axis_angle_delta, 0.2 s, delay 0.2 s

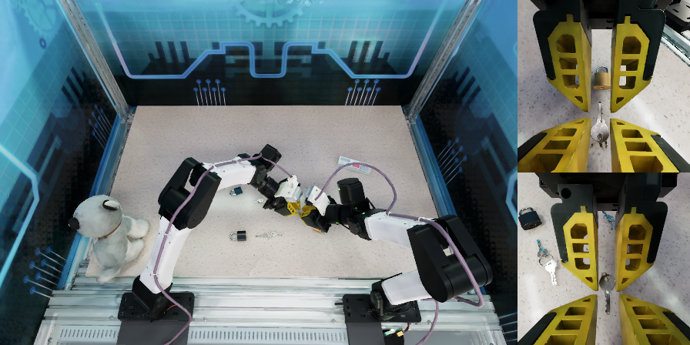R 265 -112 61, 34 71 -61, 90 -44 -2, 14. L 278 -86 56, -39 -75 -54, -90 44 3, 14. Camera -166 19 938, 55 1 -83, 1 -100 -1

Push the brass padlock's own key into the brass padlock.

right position: -1.2 -2.4 -0.2; rotation: 0.90 -0.44 0.00 2.0; gripper: 1.6
left gripper: 0.8
